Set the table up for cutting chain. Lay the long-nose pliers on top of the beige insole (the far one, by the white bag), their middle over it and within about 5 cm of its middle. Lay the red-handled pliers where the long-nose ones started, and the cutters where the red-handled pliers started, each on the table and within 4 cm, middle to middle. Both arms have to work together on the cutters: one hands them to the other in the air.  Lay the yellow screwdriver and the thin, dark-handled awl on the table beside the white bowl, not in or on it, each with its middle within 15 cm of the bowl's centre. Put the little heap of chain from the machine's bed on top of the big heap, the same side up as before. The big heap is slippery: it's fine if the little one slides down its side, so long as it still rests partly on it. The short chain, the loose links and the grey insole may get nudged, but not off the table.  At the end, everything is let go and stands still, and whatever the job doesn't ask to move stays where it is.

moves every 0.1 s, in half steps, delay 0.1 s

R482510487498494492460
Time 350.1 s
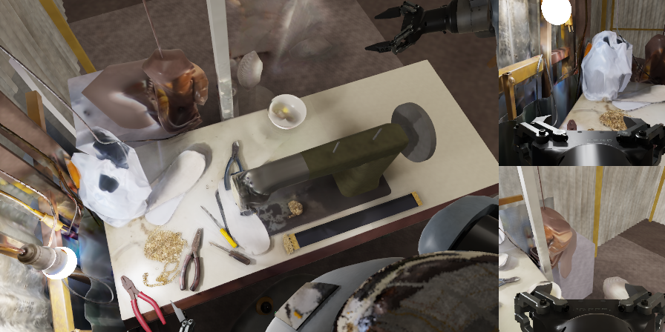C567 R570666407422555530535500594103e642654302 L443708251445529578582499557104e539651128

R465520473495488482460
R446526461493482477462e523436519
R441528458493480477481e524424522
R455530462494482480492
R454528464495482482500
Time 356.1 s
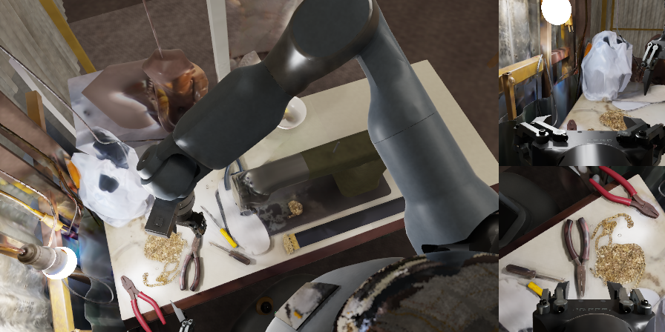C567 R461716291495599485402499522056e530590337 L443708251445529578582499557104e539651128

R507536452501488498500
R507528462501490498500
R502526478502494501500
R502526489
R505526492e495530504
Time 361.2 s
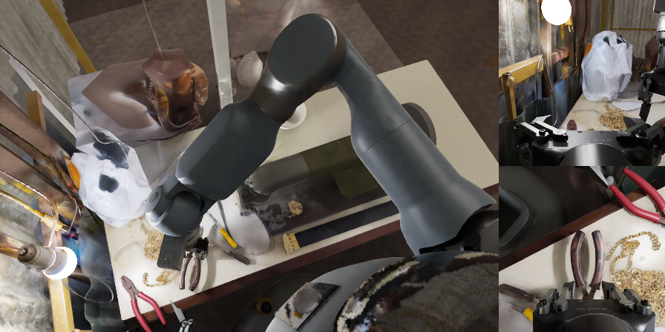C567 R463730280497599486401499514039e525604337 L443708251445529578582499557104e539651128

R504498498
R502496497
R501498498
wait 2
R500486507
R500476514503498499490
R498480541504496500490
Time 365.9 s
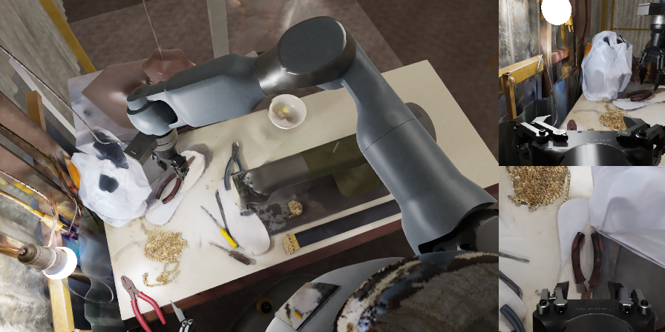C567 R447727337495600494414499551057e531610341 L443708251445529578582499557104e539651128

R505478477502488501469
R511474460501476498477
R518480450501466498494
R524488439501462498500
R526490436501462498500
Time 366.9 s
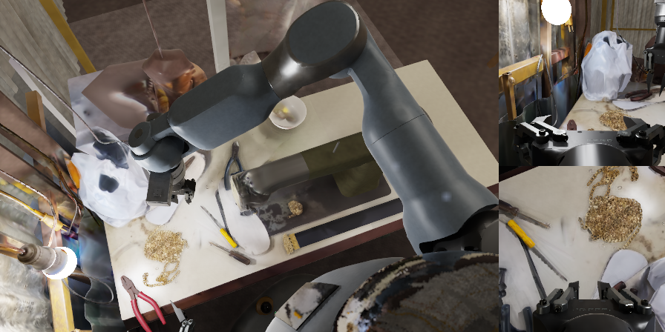C567 R456722314499600495400499500027e532603341 L443708251445529578582499557104e539651128

R533496445500460500500e505496503
R534498450500460500500e508502505
R537498450500462500500
R540498452502462501500
R539498456502462501500
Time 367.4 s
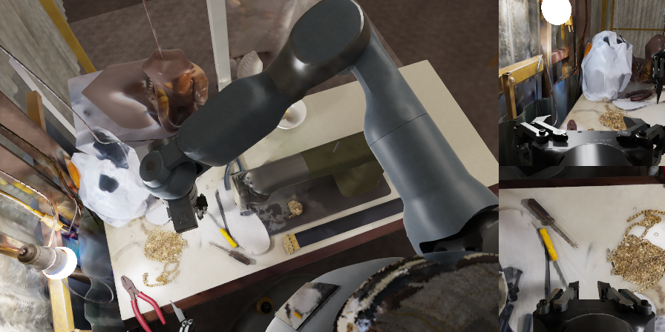C567 R465722302500600497406499466027e533601341 L443708251445529578582499557104e539651128

R543500458500462500500e510502506
R543500461500462500500e512506507
R545502460500462500500
R546504461502462501500
R547506466502462501500
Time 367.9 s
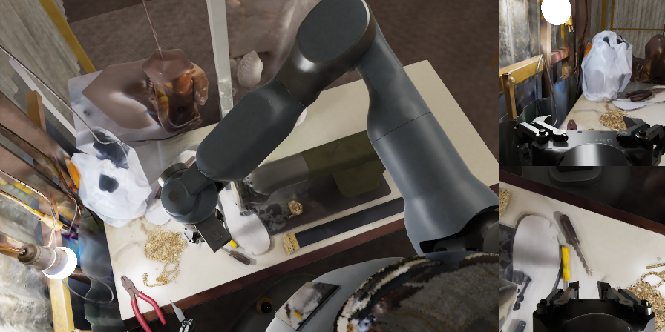C567 R475723292500600498423499436027e535600342 L443708251445529578582499557104e539651128

R550508465500462500500e512510507
R530504479500478500500e512516510
R526508481498484499500
R524510484499480502500
R530512483500480500500
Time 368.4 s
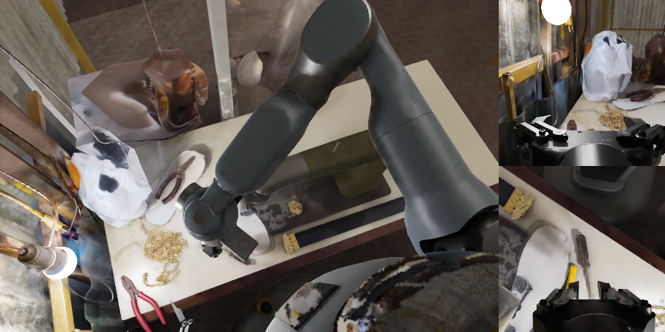C567 R484725286499600499443499418027e536602343 L443708251445529578582499557104e539651128

R522510488500486500500
R513510491500490500500e506522506
R511514493500494500500e507528507
R509514494498496499500
R506510494500494500500
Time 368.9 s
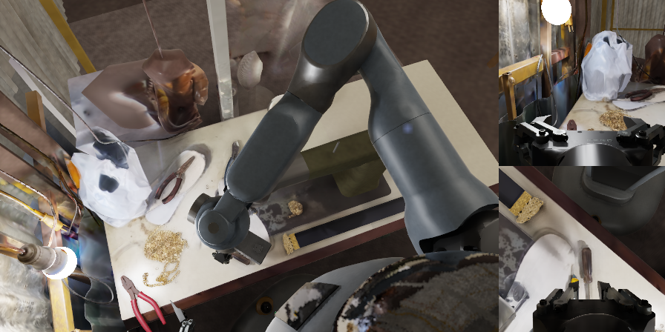C567 R488728284500600499450499413027e537605344 L443708251445529578582499557104e539651128

R504512498
R508512495500496500500e504520505
R505510496e508522505
R502504497
hold
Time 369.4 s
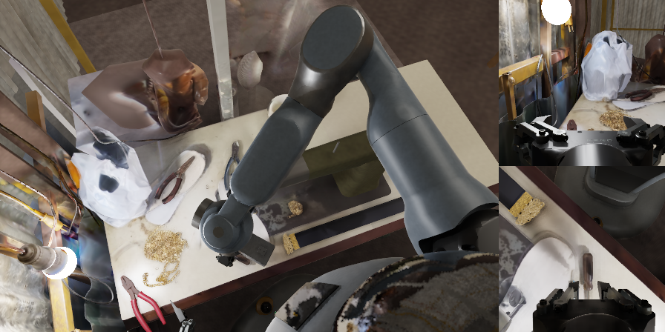C567 R490731283500600499453499412027e537609344 L443708251445529578582499557104e539651128

R498498503
R498498503
R497498501
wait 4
R500506500500498500500
R501512498
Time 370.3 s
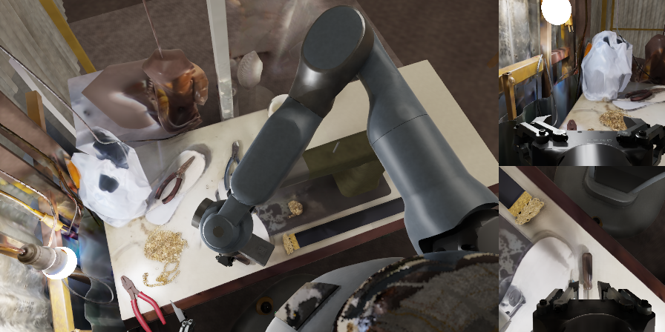C567 R489731283500600499453499412027e537609345 L443708251445529578582499557104e539651128

R502514497
R502514497
R501516498e505524503
R501518498e507528504
R501514498
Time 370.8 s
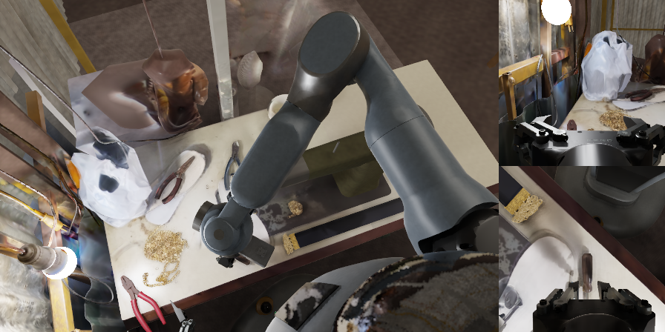C567 R489734283500600499454499411027e537612344 L443708251445529578582499557104e539651128

R500508500
R502508501
R502508501
R502508501
R500508500e508518503
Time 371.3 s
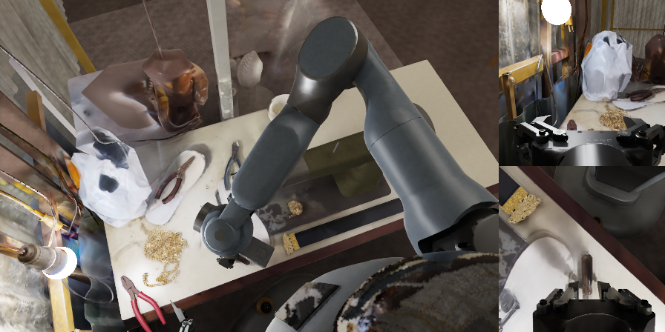C567 R489736283500600499454499411027e537615345 L443708251445529578582499557104e539651128

R500510500e510520504
R500500500
hold
hold
hold
R500500500500500500473
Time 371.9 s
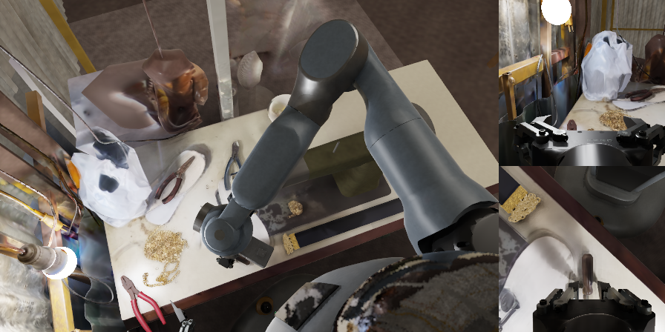C567 R489736283500600499454499411027e538617345 L443708251445529578582499557104e539651128

R500500500500500500473
R500500500500500500483
R500500500500500500484
R500500500500500500484
R500500500500500500484
R500494500
R500486500
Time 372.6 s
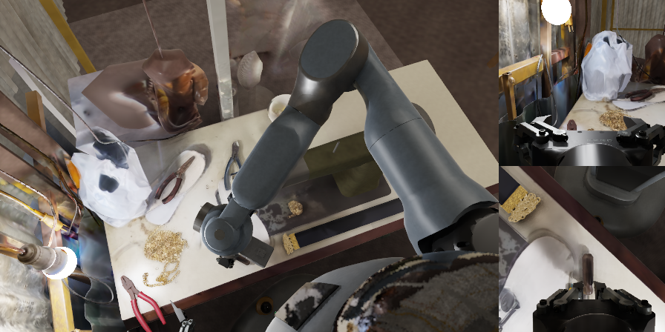C567 R489736283500600499454499411016e538616345 L443708251445529578582499557104e539651128

R500466500
R501452498
R498466499
R500488500
hold
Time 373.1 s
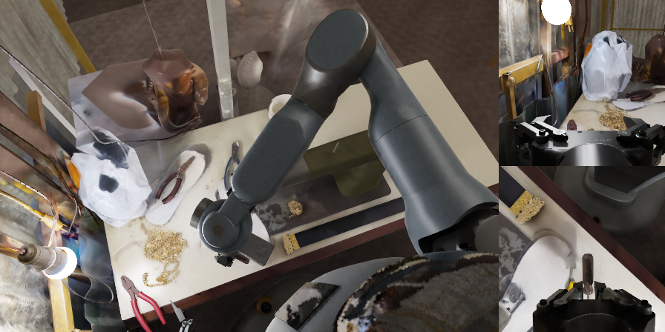C567 R489729283499600499454499411016e539612346 L443708251445529578582499557104e539651128

hold
R491486504502502497490
R477474509503504495490
R449472525505508496490
R439480540506512494490
R434484544506514494490
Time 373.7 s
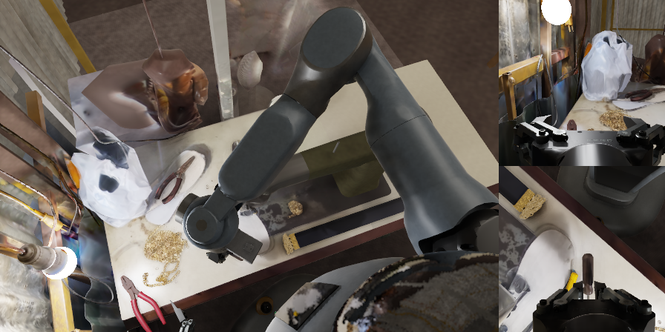C567 R484725286504600501450503413016e536610344 L443708251445529578582499557104e539651128

R442488554506516494490
R449490562505518496490
R453492567505518496490
R468494544501512498490
R476496546501512498490
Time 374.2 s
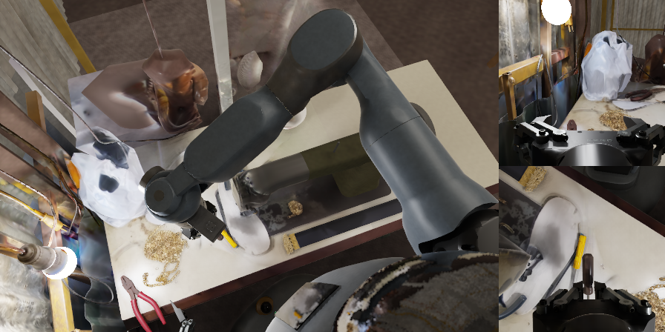C567 R473723299509599503439508421016e532609342 L443708251445529578582499557104e539651128

R480496561501516498490
R477496578501520498490
R485496554500512500490
R494498555502512501490e510484504
R500500564500516500490e516482505
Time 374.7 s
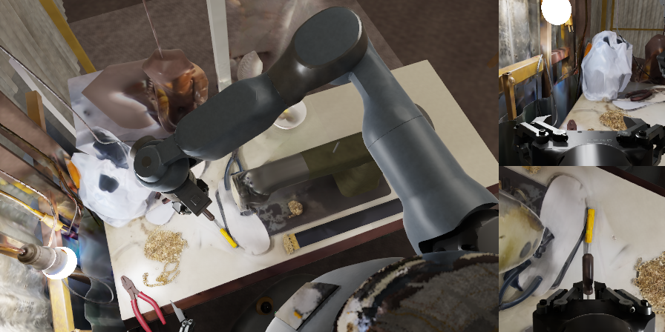C567 R468722311511599502431509428016e535608343 L443708251445529578582499557104e539651128

R500496583502520501490
R498498556502514501490
R509498549501512503490
R521500556498514503490
R531500574500518504490
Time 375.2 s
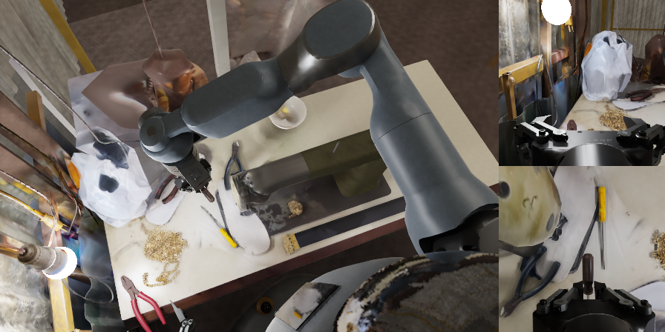C567 R469721326509600500422507438016e540606345 L443708251445529578582499557104e539651128

R539500565501516506490
R546500558501514506490e560486517
R553502550501514506490e564486515
R535500534501508503490
R538502529501506503490
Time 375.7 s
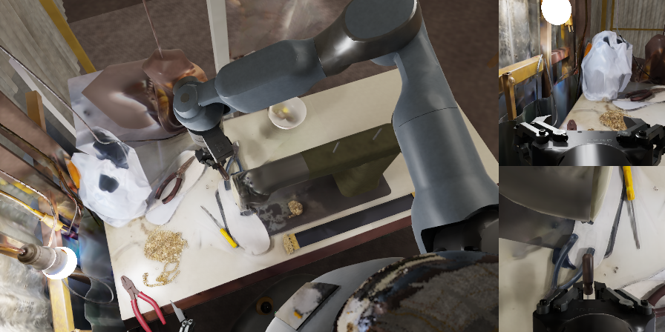C567 R481722342505600499414504450016e557605350 L443708251445529578582499557104e539651128

R547502534500508504490
R563502547502510504490
R540502527501506503490
R537502524501504503490
R548502537501504503490
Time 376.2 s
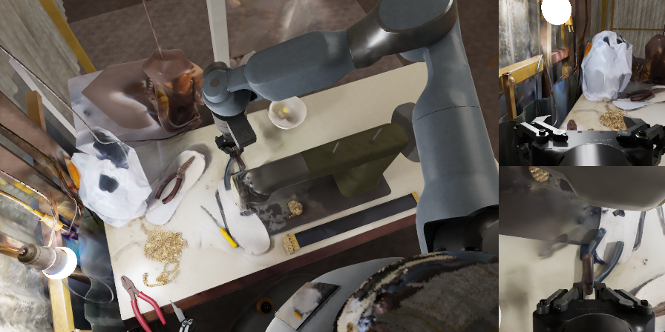C567 R490722349502600499411501454016e569604352 L443708251445529578582499557104e539651128

R562504548501508503490
R538502529
R537506528500504500490
R543510537
R558516551500506500490
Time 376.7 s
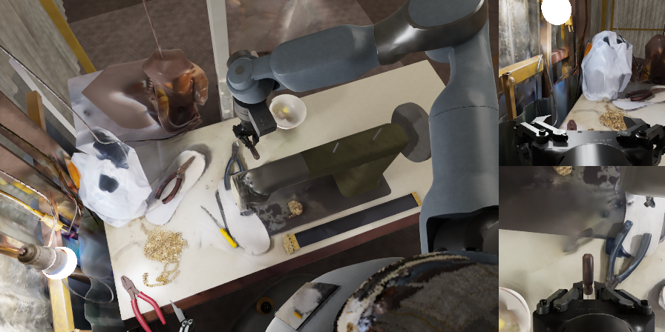C567 R502723358500600499409500458016e580605352 L443708251445529578582499557104e539651128

R536510532
R532524528502504501490
R531536529502502501490
R533532523
R516530512
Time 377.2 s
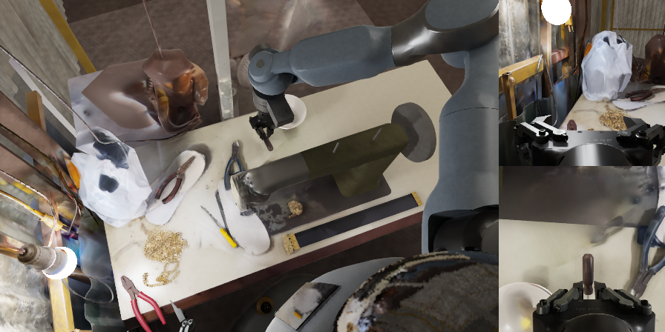C567 R511729366499600500408499461016e587607351 L443708251445529578582499557104e539651128

R506534509
R507528504
R503518502
R498514503
R499510502500502500514e487494501
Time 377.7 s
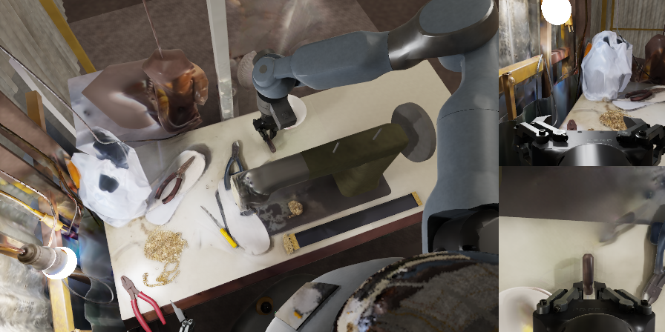C567 R513735368499600499408499461016e586609351 L443708251445529578582499557104e539651128

R499502502500502500510e490490501
R498490503501500498509
R498486503
R499474502
R500462500
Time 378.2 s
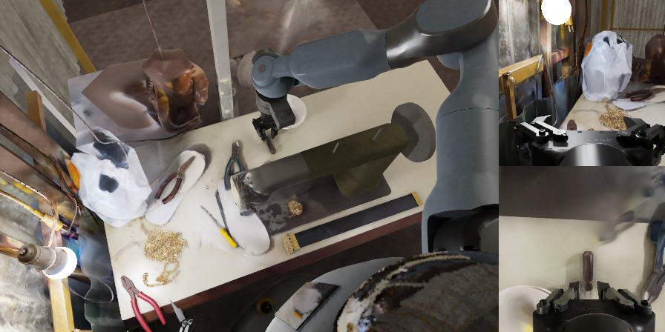C567 R513734368500600499407500462025e585608351 L443708251445529578582499557104e539651128

R498474499
R497490501
hold
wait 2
R492488490500500500493
R483476482500500500493
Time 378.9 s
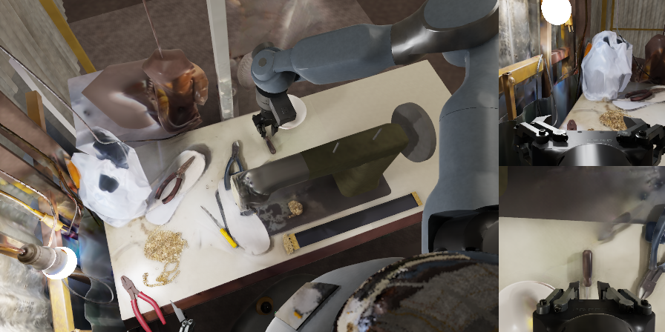C567 R513729368500600499407500462025e586606351 L443708251445529578582499557104e539651128

R461474468502498501494
R445478456
R446482454500496500500
R447486457
R445490456500496500500
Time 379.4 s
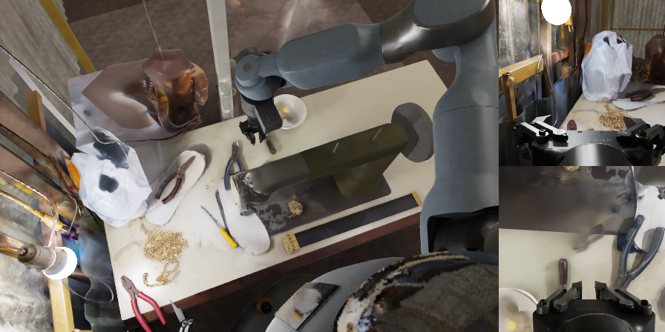C567 R503724359500600500408500461018e580603351 L443708251445529578582499557104e539651128

R441492451
R443494452499496497500
R442496454499496494500
R440496457
R440496460500496496500
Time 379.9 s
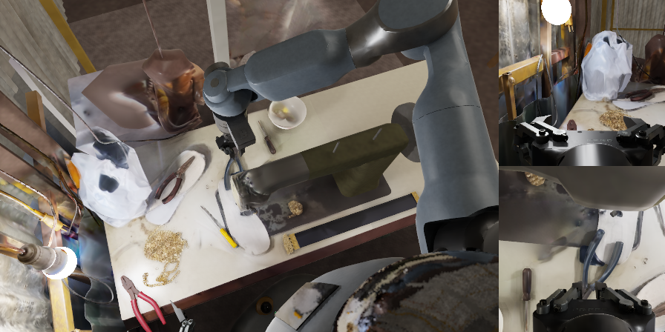C567 R489722347503600499409502458018e565603351 L443708251445529578582499557104e539651128

R441496458499496494500
R440496457500496496500
R445498456499496494500
R449500446497494493500
R452500448497494493500
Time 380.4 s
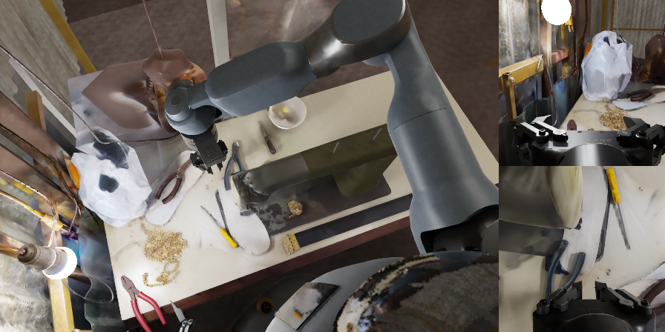C567 R475722335508600497411506455018e548604348 L443708251445529578582499557104e539651128

R465500440497494493500
R472500435494492494500
R479502432494492494500
R488502433494492494500
R498502428492492495500
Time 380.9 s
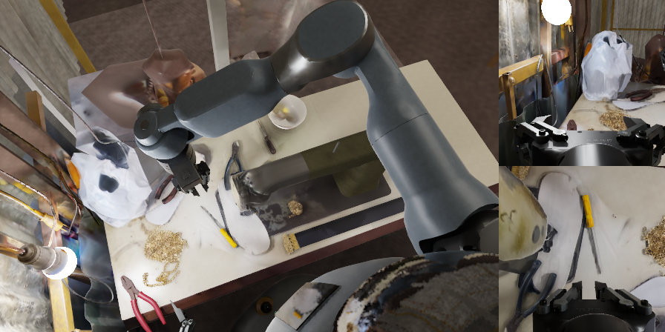C567 R468722320514599494415509449018e535606343 L443708251445529578582499557104e539651128

R504502427492492495500
R512504425490492494500e479500489
R519504425487492494500e484500492
R521506440489492495500
R525506461488492497500
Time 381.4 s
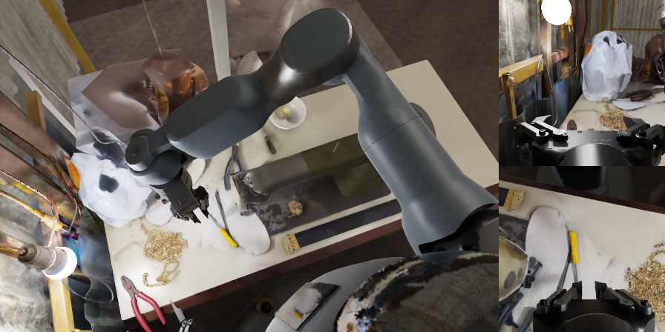C567 R471722302519597486418508443018e531607341 L443708251445529578582499557104e539651128

R530506472485492498500
R532512499486496500500
R527516513487498501500
R524518518490498501500
R514520511493498500500
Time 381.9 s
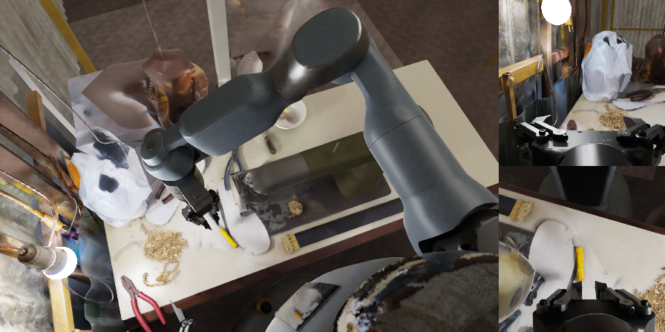C567 R477724299521595476421501438018e535609344 L443708251445529578582499557104e539651128

R505520510
R502518508
R503516507
R505516508
R505518508497500501500
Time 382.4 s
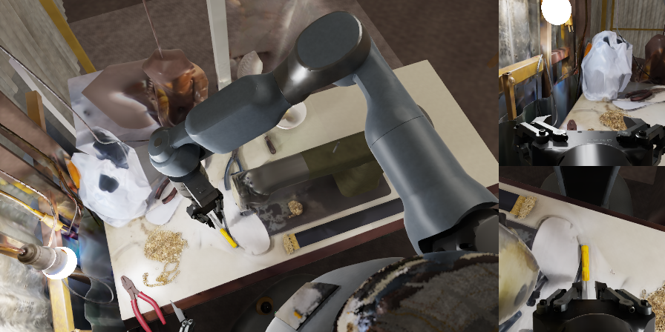C567 R479728301521594474422500438018e537612345 L443708251445529578582499557104e539651128

R503516507
R503510507
R501504503
R499502502
R499502502
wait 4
R501506498
R502512497
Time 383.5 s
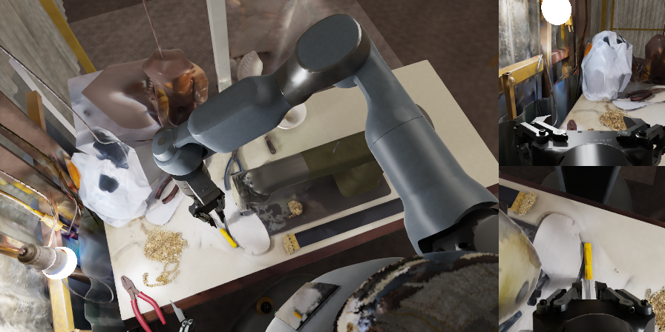C567 R479731302521594472422499438018e538614345 L443708251445529578582499557104e539651128

R502514497500498500500
R499514497
R499514497
R501512498
R501508498e502518501
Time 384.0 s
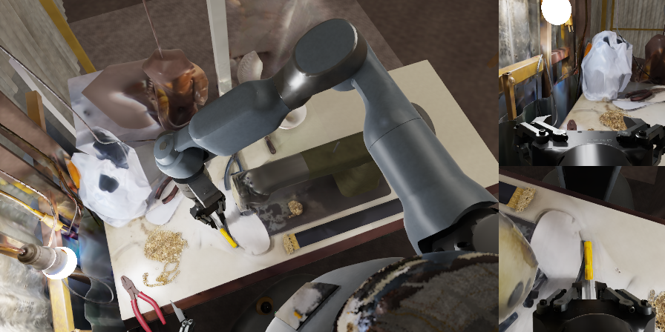C567 R480734301521594473422499437018e537616345 L443708251445529578582499557104e539651128

R498508499e502518501
R498506499
R499506502
R498504499
R498506499
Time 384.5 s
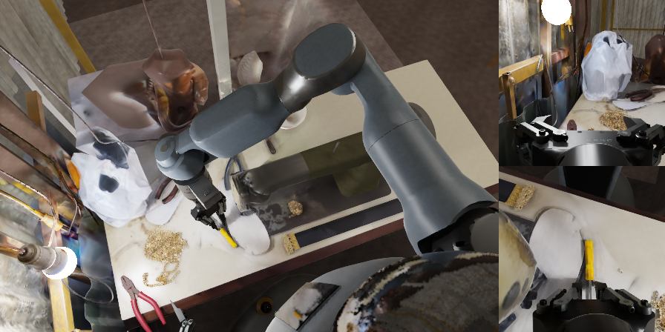C567 R480736301521594473423499437018e537618345 L443708251445529578582499557104e539651128

R500500500
hold
R500498500
R500496500
hold
R500498500500500500481
R500498500500500500481
R500498500500500500489
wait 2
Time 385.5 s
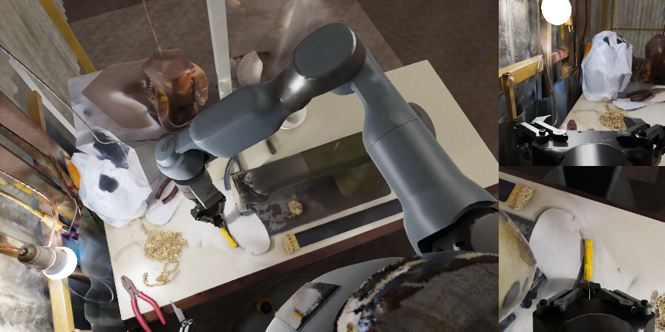C567 R480736301521594473423499437002e538618345 L443708251445529578582499557104e539651128

hold
R501490498
R501484498
R498468499
R498456499
R497468501
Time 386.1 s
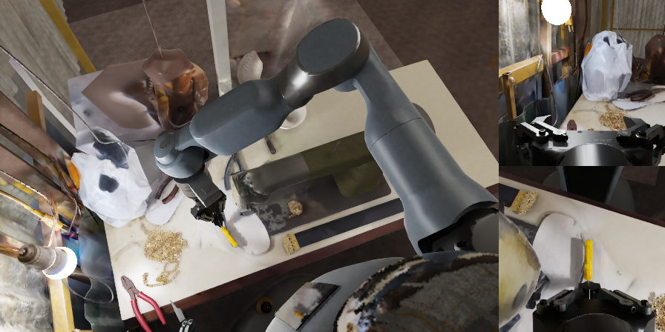C567 R480730301521594473422499437002e538616345 L443708251445529578582499557104e539651128

R497488501
hold
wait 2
R493488503504502500498
R485474505507504500498
R466468521515510502498 Le454490468
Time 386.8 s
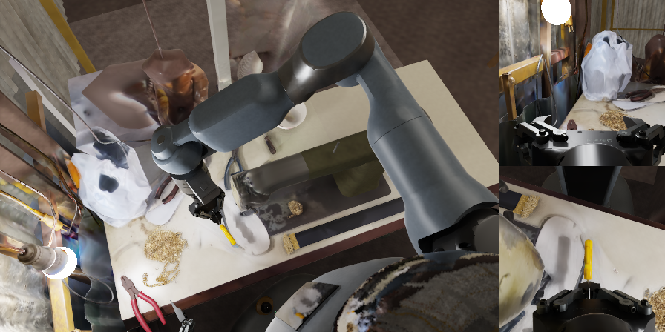C567 R479727302521594474422500438002e539613345 L443708251445529578582499557104e539651128

R452474538522516507498 Le440488460
R456478555522520507498 L505502503
R464480565519522507498
R474486552514518504498 Le457490475
R485490557513518506498e511476502 Le448490470
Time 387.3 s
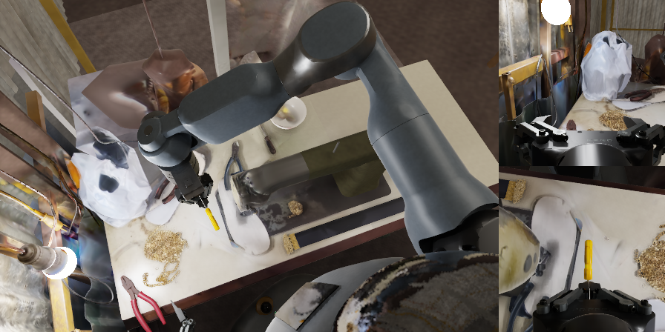C567 R470721313514598487413506451002e538607345 L443708251445529578582500557104e533650124

R493492567512522507498e522476507
R496490562509520508498
R508494559506520509498
R517498563504522512498 Le470492484
R521500556504518509498 Le472494485
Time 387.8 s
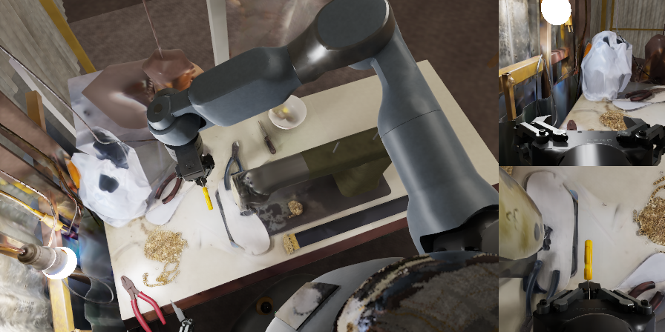C567 R469719328505600493405502468002e545603347 L443708251445529578582500557104e528649121

R531504548501516510498
R539506546496516514498
R551510554496518514498
R552510545495514511498 L486508508498498499460
R554510541492510509498 L475514517497498498460
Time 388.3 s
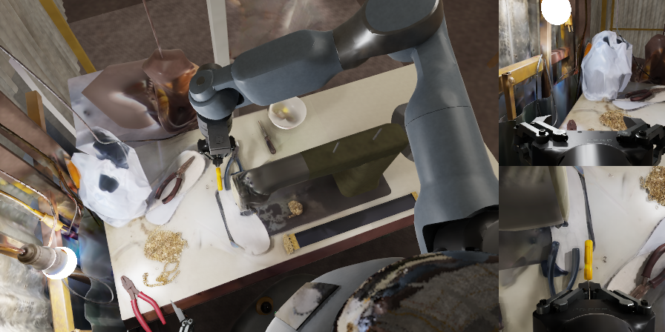C567 R478720341493599491402491484002e563604351 L443708251445530578582499558100e525650120

R555510544491510511498 L469516523497498498460
R557510545490508505498 L461522528497496498473
R560510543488506500498 L455530531495494497485
R556506547489506498498 L454532532495494497493
R553510550489504491498 L455538533493494496500
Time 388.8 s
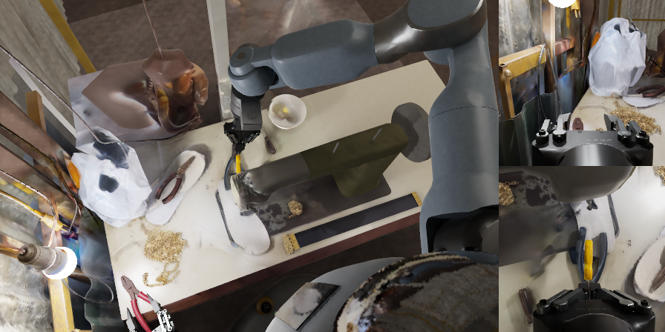C567 R492722352487598483401485491002e579606352 L434714257444535575580499560050e520662125

R548512547486500484498 L455546533490494494500
R536510544490498486498 L461540528493494493500e463554533
R525524539494498487498 L463544524491494492500e464550534
R521536527494496487498 L468552520488494493500
R514530516496496491498 L476534516493496496500
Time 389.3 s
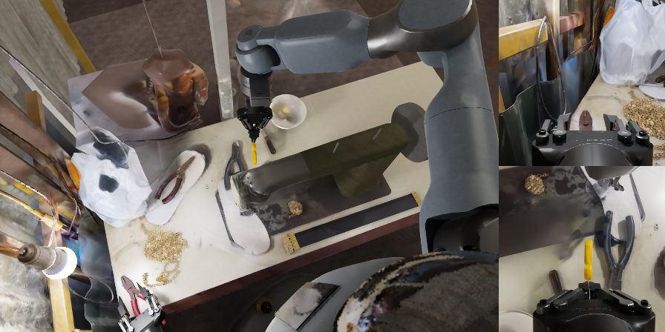C567 R502726361498596474401496491002e577608352 L425726264442544569576499565049e513676134

R509530513 L491516506
R501534506499500497498 L497504501
R502526501
R501516503
R498512503 Le485498493
